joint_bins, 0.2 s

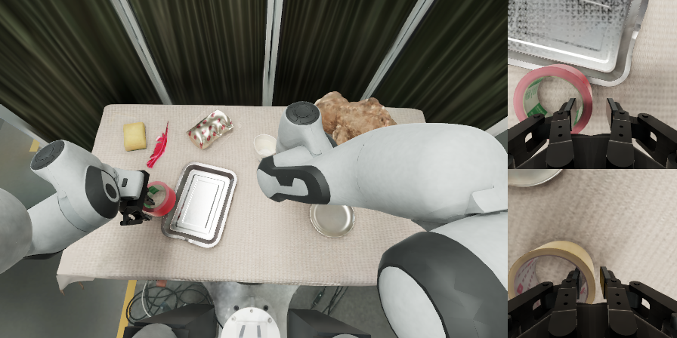R joints 6 24 11 -130 -10 152 133, 507 -85 46, -1 0 -100, -45 89 0, 22. L joints 6 0 7 -156 -22 149 75, 363 316 79, -5 -21 -98, -100 -3 6, 36. Camera 185 -4 837, 39 2 -92, 5 -100 -1

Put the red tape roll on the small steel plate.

124 117 132 126 135 119 123 67 129 130 127 128 126 129 130 108
